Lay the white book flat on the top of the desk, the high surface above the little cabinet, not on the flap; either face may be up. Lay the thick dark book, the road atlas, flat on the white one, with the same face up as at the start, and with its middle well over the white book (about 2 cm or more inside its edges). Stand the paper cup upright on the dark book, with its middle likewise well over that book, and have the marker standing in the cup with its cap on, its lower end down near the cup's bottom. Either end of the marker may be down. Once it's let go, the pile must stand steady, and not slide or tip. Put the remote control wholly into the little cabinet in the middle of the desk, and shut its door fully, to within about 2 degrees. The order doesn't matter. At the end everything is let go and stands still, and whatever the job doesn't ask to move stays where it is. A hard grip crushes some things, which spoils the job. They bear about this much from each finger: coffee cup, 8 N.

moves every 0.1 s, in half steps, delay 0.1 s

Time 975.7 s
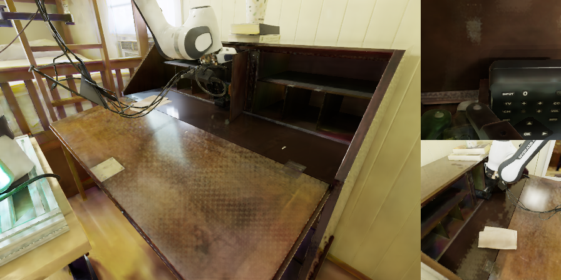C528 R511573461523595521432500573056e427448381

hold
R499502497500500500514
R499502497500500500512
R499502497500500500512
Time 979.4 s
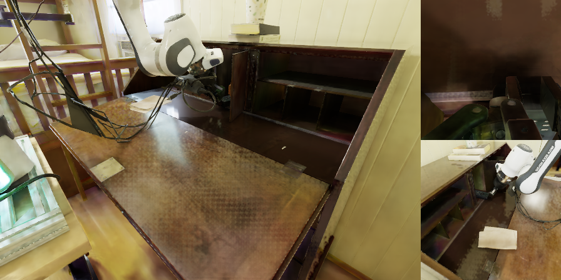C528 R509571458540583538431500572020e424445382

R562518561513502486500
R559516553512502488500
R545516541509502491500
R539514539508502493500
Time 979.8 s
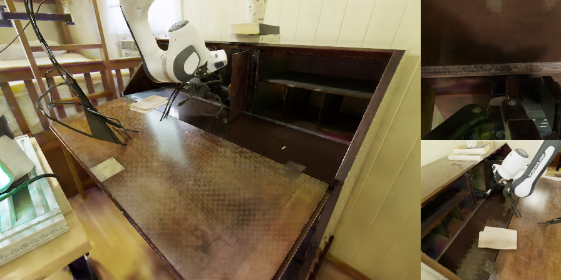C528 R515571464544579543431500572020e427450385

R535514533506502492500
R534514530506502492500
R532514531506502492500
R532514531505502494500
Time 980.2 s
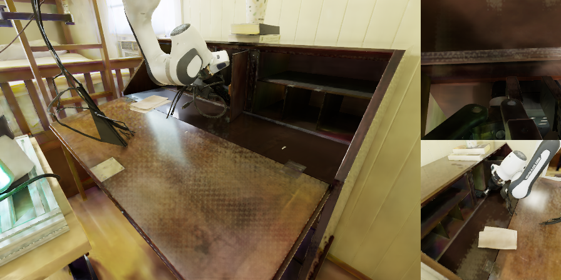C528 R518571466547576545431500572020e428453387

R533514529505502494500
R532514526505502494500
R527516522503502495500
R523516518
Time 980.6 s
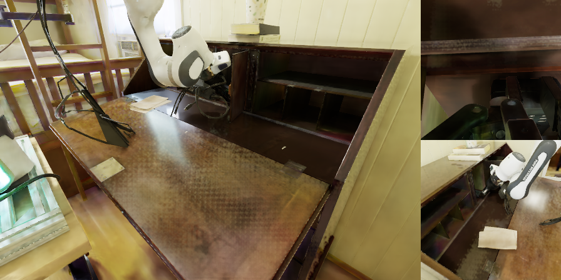C528 R520571468548574546431499573020e429454388

R519516516
R517514515
R515514514
R515514514
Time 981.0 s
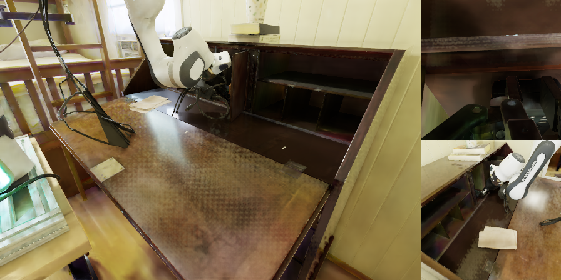C528 R520571469549574546432499573020e429456389

R512514512
R509512509
R507506503
R504502500
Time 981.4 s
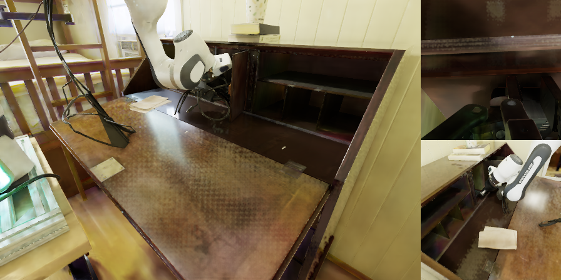C528 R522573471549573546432500573020e430457390

R502498496
R500498496
R497498496
R497498496
R497498496
R497498496
R497498496
R497498496
R497498496
R497498496
R497498496
R496498498
R496498498
R496498498
R496498498
R475490479499500502480
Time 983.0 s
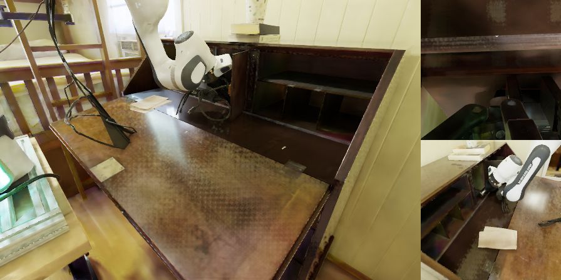C528 R522573470550573546432500573019e429457390

R453482460499500502480
R435474442498500504483
R440472445499500502493
R435462440494504508500
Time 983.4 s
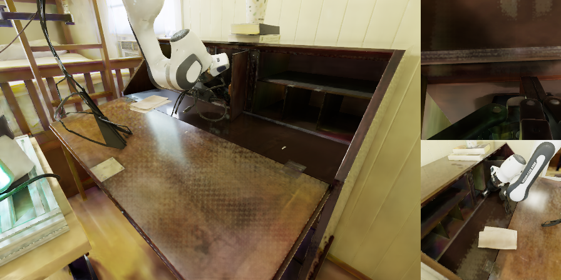C528 R516571465548575546432500573000e426452388

R435456438489508515500
R428450432484512519500
R440456445485510517500
R440452440487510518500
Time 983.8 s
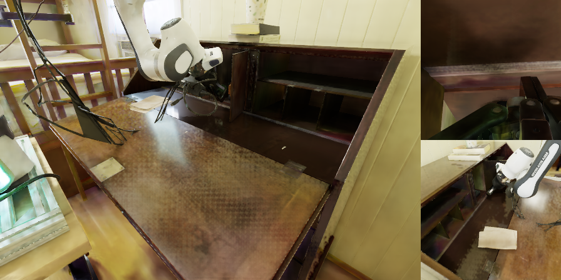C528 R510567457545580539434501575000e421443384

R440454436487510518500
R440456427486512520500
R455458414490508515500
R470460406496506509500
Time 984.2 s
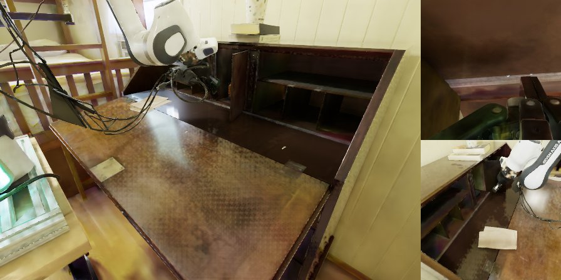C528 R502560447539586532437500577000e414434375

R482464398498502504500
R490476420
R495480422500496500500
R498478426501494498500
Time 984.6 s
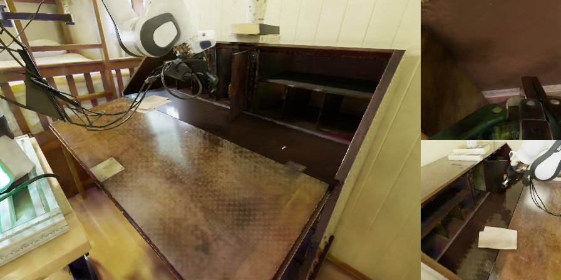C528 R501557434538587532436500577000e411429364

R502476417504492497500
R506478427502496496500
R521478428503496495500
R532478433503496495500
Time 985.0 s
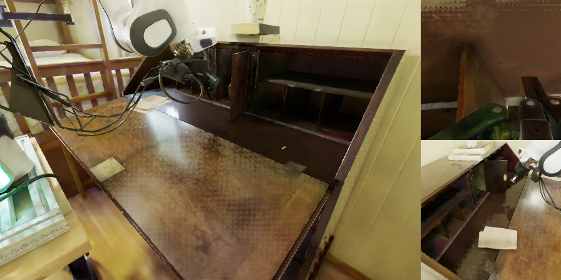C528 R502556422538586533435500576000e411428355

R540476435505494494500
R562482441504494495500
R581490452505496498500
R596494466505496498500
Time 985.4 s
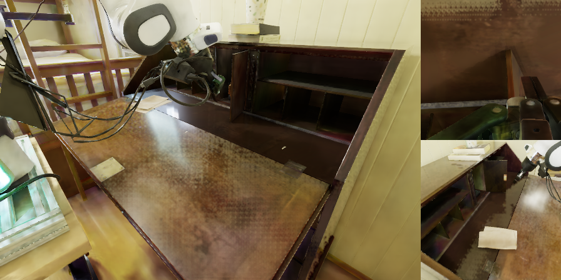C528 R507554410539586532434502575000e411428347

R587492489507496499500
R590492521507498499500
R592494549507498499500
R586496557505498498500
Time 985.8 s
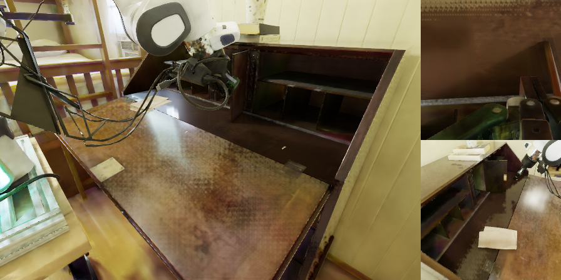C528 R517553409539586534434500575000e415431343

R558498570
R530502576
R493502574
R470500572
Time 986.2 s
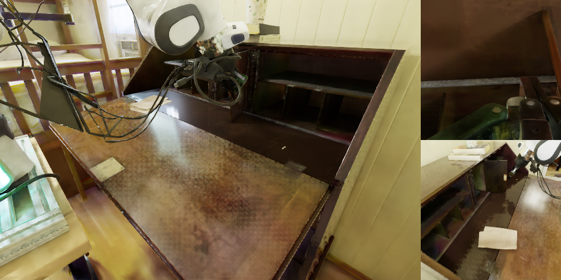C528 R518554420537586536431499573000e419434347

R473494551502506496500
R464490552503506495500
R458486551503506493500
R455486552503506493500
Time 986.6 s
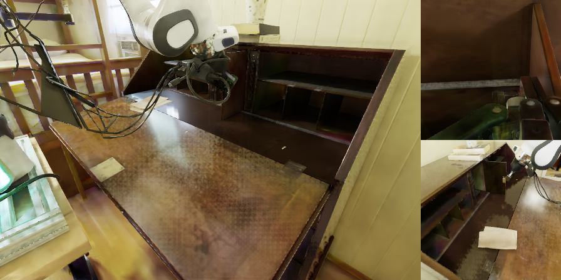C528 R512555427536586536431499572000e418433353

R455490562506504492500
R459494571507504490500
R467496569507504490500
R476498577509504491500
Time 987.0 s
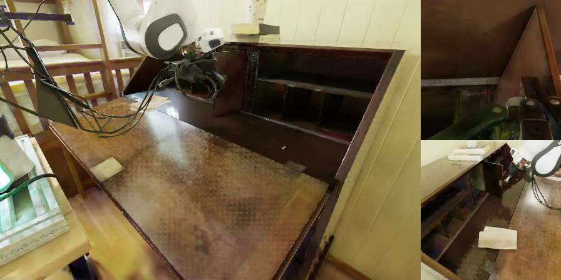C528 R505557437538584538430500571000e416432361

R484500585509502491500
R492500581511502492500
R504504588511502490500
R517510595511502490500
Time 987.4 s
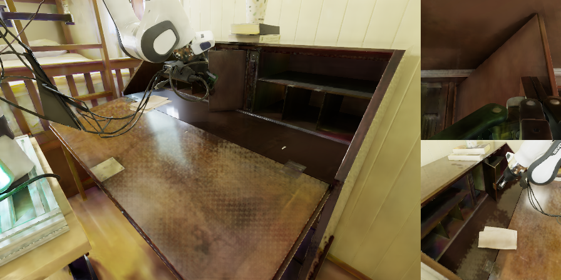C528 R500557448541582541429501570000e415433371

R526514594511502492500
R538520600511500492500
R546522598511498490500
R552524589511498490500
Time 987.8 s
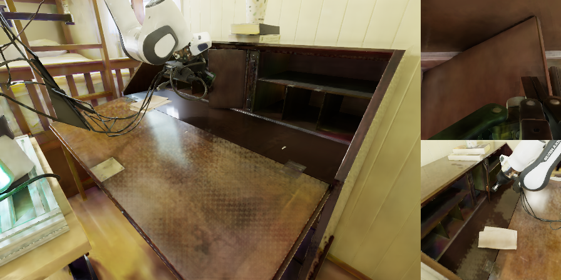C528 R500558460542579544428500569000e416436378

R549522570509498491500
R548520561508500493500
R547516554508500493500
R545512550506500492500
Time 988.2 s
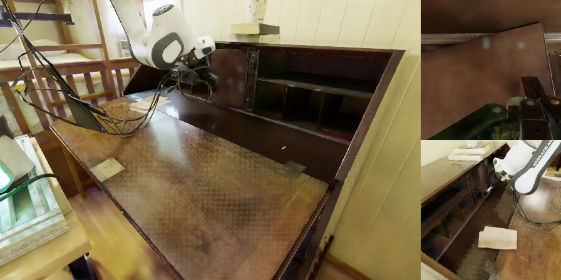C528 R504560468543578546427499569000e419440382

R539512543505500494500
R535510539505500494500
R534510536505500494500
R532510535504500495500
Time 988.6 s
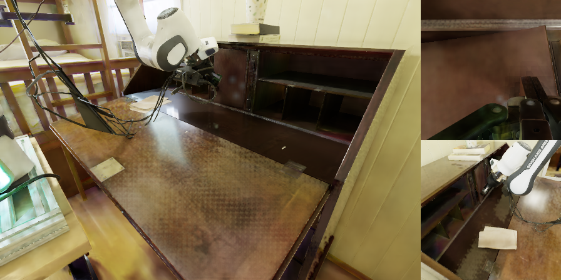C528 R506561471544577547427499568000e421443384

R532510535504500495500
R532510535504500495500
R526510533
R523510526
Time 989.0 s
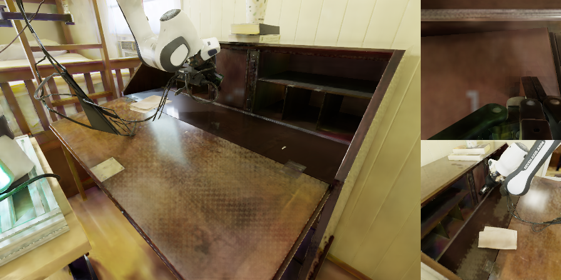C528 R508561473544576548427499568000e422445385

R520510523
R517510519
R517508519
R516508519
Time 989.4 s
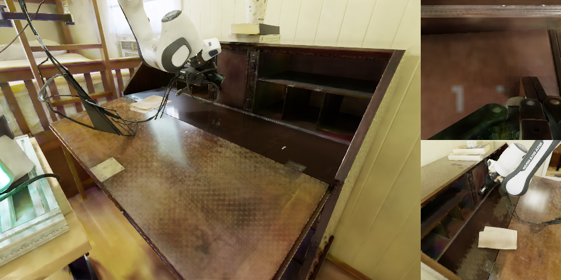C528 R509561474544575549427499568000e423446386

R515508516
R513506511
R508504506
R507498503
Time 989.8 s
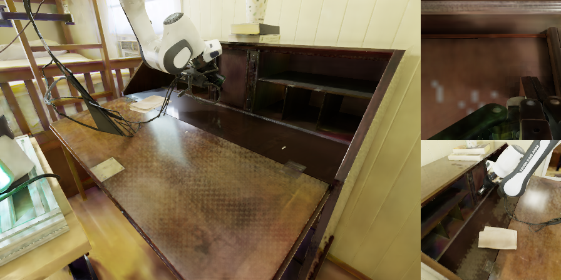C528 R510563476544575549427499568000e424447387

R507494503
R505494503
R505494503
R486484482502500496540
R467474462502500496540
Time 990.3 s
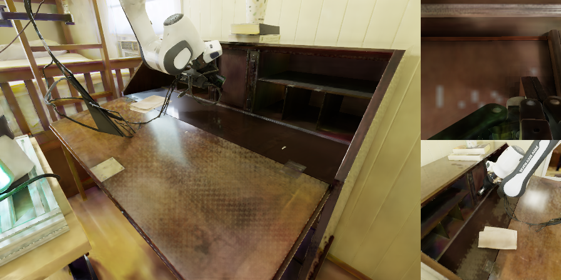C528 R510563476545575549427499568003e424447387

R462470455501500498540
R450444443500500500540
R439416433496500503540
R429390431496500503540
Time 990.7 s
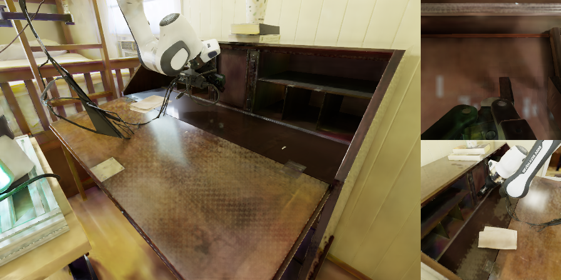C528 R508557472547572550427500569044e420442383

R420376426496498505540
R427408434495498506540
R436446443492498507531
R447482453492500507522
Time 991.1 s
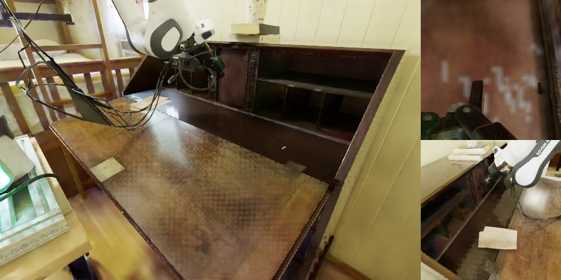C528 R505543468548572551427500568075e415435377

R454502467492500507513
R459506474495498506500
R464504478495500506500
R470498479496500505500
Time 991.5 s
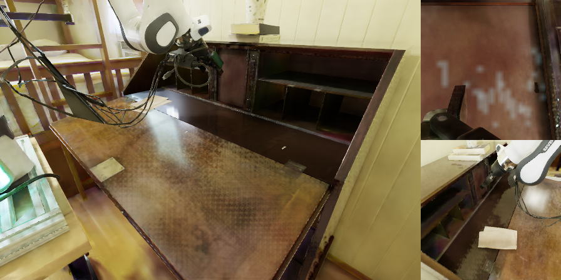C528 R501544465546573550427500568088e411432375

R479494483
R488494488
R496496494
hold
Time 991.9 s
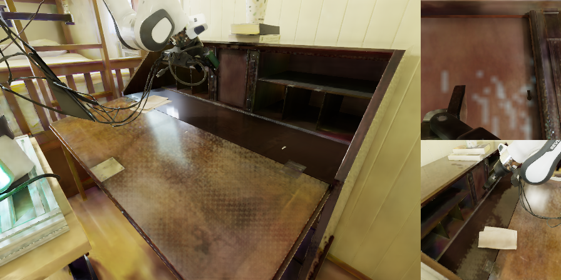C528 R498543463546575548427500568088e410430374

R503502504
R504504506
R504504506
R504504506
R504504506
R504504506
R504504506
R504504506
R504504506
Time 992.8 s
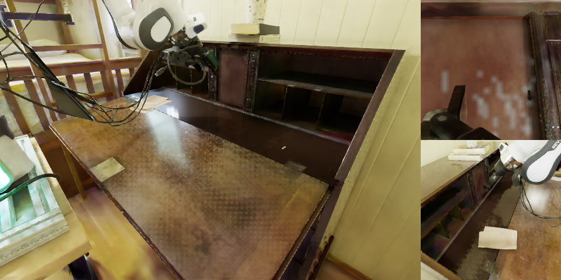C528 R498543463546575548427500569088e409430374

R505502507
R505500507
R506498505
R503498504
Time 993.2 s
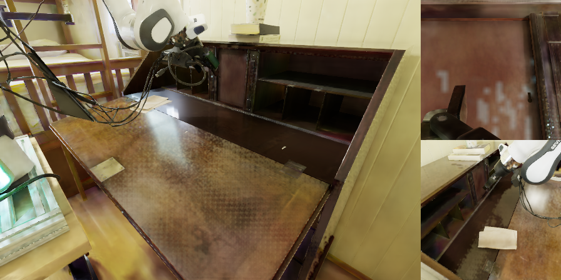C528 R499543463546575548427500569088e410430374

hold
hold
hold
hold
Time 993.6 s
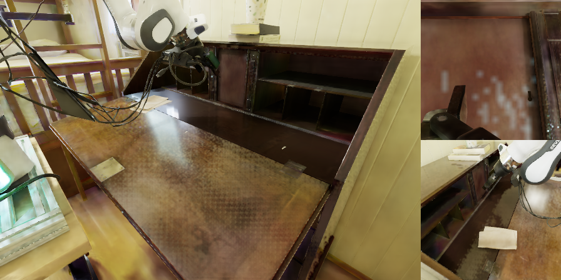C528 R499543464546575549427500568088e410430374

hold
hold
hold
hold
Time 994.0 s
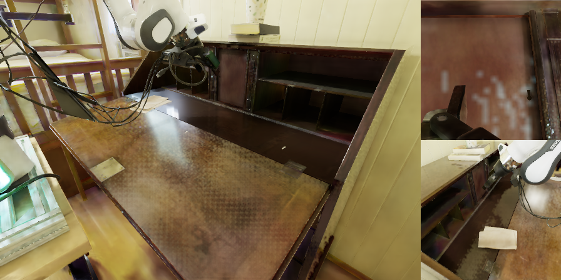C528 R499543464546574549427500568088e410430374

hold
hold
hold
hold
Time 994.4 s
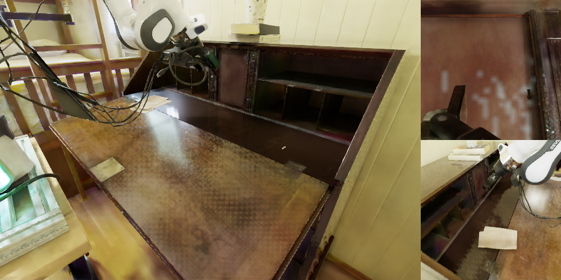C528 R499543464546574549427500568088e410430374

hold
hold
hold
hold
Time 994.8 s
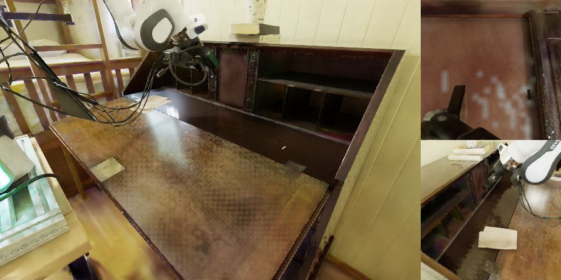C528 R499543464546574549427500568088e410430374

done
